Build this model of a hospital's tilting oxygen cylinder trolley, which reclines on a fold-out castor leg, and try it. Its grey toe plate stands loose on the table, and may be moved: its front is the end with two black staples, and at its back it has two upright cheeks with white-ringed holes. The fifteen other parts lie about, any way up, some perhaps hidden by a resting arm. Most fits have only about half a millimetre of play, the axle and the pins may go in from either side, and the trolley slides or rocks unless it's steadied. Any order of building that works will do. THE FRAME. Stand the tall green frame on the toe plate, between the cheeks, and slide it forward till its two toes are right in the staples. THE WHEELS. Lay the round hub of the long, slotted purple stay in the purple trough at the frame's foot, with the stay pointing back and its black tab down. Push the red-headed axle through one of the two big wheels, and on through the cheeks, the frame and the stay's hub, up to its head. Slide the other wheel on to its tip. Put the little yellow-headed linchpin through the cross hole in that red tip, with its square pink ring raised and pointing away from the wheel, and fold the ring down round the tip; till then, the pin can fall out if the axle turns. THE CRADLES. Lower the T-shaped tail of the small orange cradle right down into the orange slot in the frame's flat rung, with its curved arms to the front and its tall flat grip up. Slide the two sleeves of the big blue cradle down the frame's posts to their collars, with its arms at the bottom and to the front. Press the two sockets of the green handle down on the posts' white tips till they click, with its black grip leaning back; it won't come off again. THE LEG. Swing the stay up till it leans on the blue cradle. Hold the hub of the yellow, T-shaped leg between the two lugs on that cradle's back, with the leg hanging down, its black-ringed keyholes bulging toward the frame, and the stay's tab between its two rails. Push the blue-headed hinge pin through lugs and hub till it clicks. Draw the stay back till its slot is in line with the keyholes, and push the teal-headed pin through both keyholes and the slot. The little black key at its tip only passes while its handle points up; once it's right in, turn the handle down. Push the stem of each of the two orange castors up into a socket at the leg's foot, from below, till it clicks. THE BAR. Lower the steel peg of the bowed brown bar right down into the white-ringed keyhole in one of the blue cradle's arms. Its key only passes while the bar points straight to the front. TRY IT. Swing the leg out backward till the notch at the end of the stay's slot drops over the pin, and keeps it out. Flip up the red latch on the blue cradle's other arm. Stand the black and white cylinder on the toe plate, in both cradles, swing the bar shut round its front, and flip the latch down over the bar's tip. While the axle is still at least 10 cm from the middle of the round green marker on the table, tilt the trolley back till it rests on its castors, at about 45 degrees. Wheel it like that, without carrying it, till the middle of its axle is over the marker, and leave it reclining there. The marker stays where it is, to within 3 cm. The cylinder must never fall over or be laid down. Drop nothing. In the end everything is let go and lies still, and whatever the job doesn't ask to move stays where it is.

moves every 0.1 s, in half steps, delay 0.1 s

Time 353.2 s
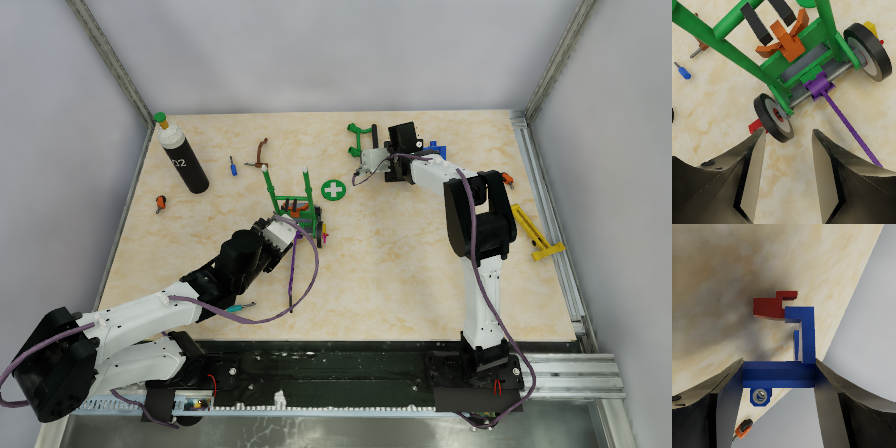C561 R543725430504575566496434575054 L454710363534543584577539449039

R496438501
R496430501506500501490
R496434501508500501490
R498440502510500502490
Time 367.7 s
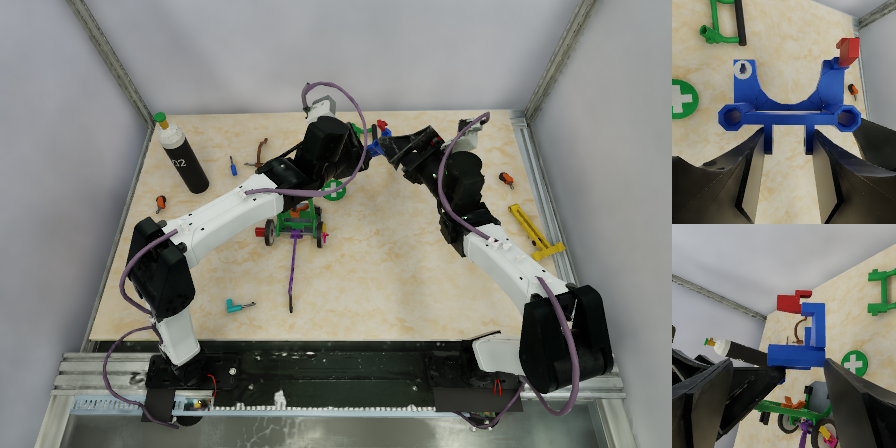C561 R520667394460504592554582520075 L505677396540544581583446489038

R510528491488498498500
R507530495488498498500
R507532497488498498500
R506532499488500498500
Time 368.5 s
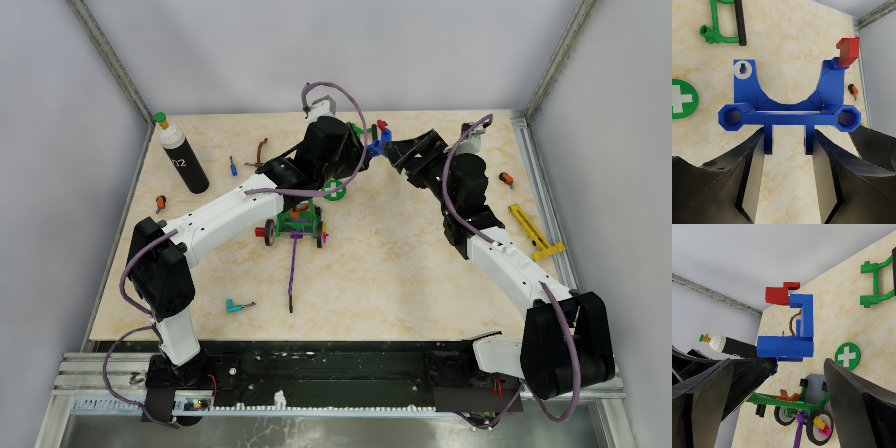C561 R522670393460508591555582517075 L505677396540544581583446489038

hold
hold
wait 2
L485484495499500506490
L471470491496500512490
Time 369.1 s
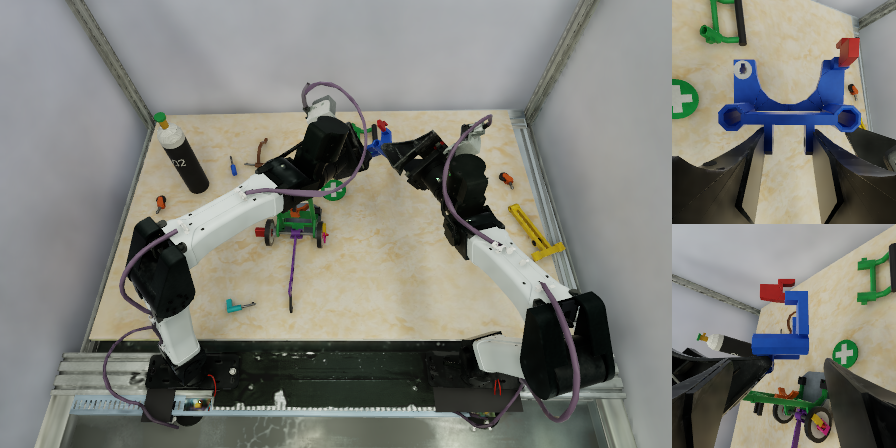C561 R522670393460510591555582516075 L505677395539544581583446489038

L450444484494498521490
L434416481496498526490
L413396473494498534490
L392396466491498541490
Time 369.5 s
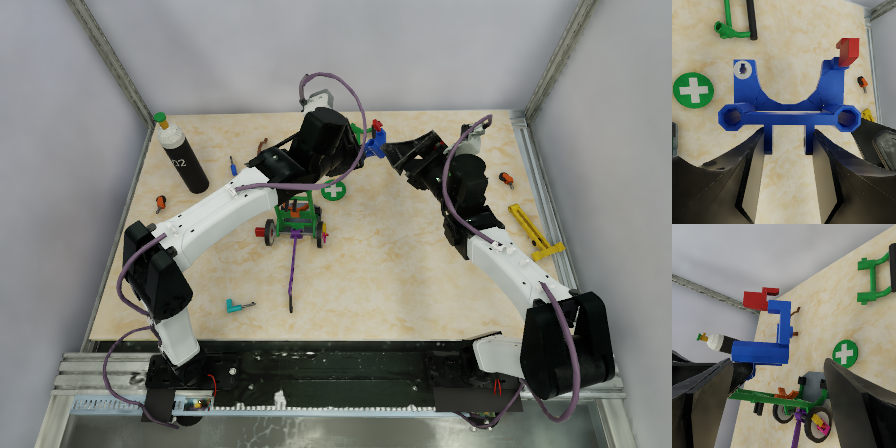C561 R522670393460510591555582516075 L501670392536550579587452490038

L384424464488496547490
L382456464484496550490
L389488461479496551490
L392506464479496551490
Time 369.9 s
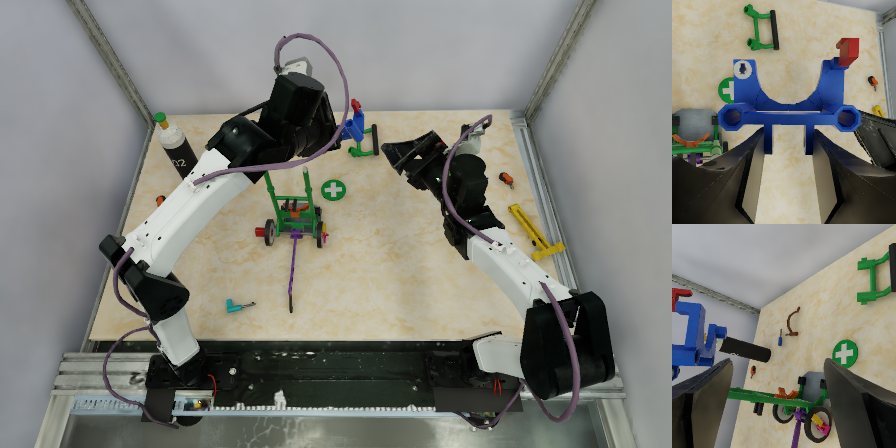C561 R522670393460510591555582516075 L487651388529554579593464491038

L404518470480496549490
L416536478480498547490
L439540490481498539490
L450542496484498534490
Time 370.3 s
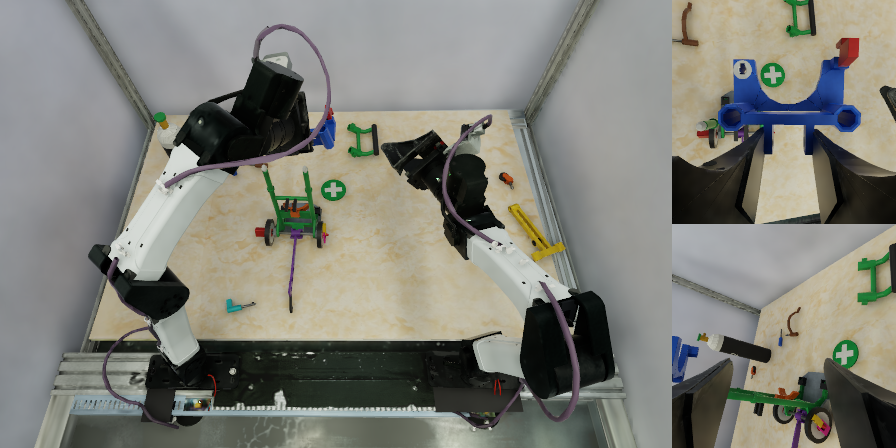C561 R522670393460509591555582516075 L475647381519562577598479493038

L457540501487498528490
L461540502487496526490
L463536504490496525490
L467534505490496521490
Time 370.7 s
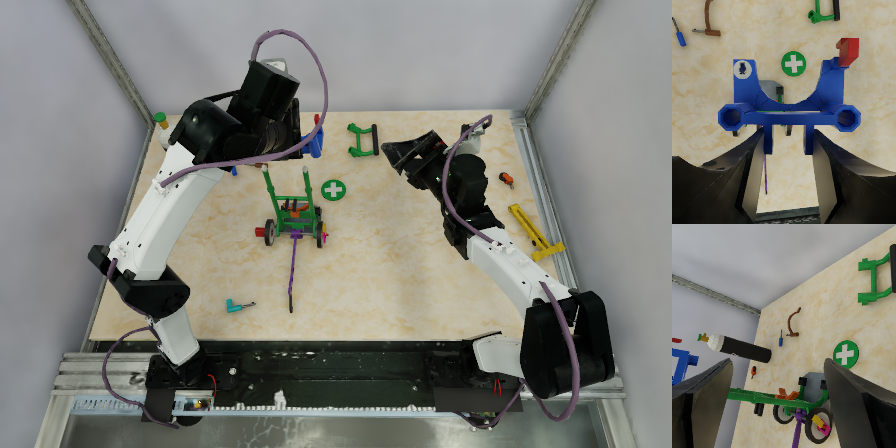C561 R522670393460509591555582516075 L469649379512567574599489494038

L471534505493498519490
L471534505493498517490
L471534503493498517490
L473524504498496512490
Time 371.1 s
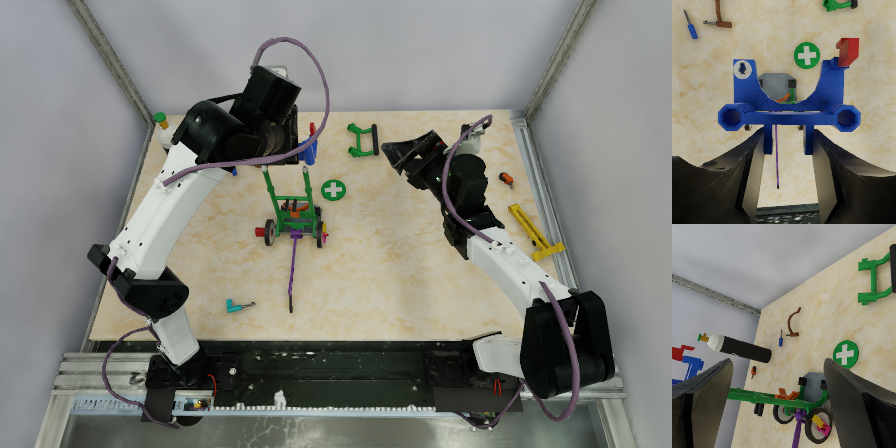C561 R522670393460509591555582516075 L467653379509569571600494494038

L479514507500496510490
L482510509501496508490
L489504514503496505490
L491506515
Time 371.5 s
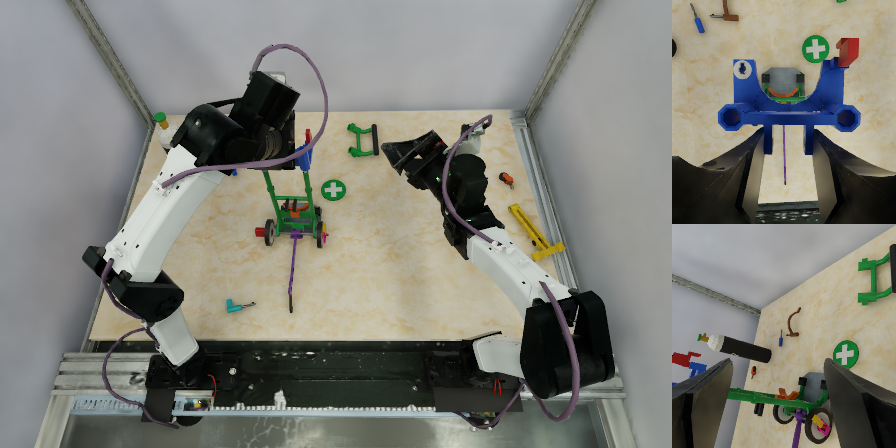C561 R522670393460509591555582516075 L465654377507571571600497494038

L491506515
L491506515
L492504513
L494504509
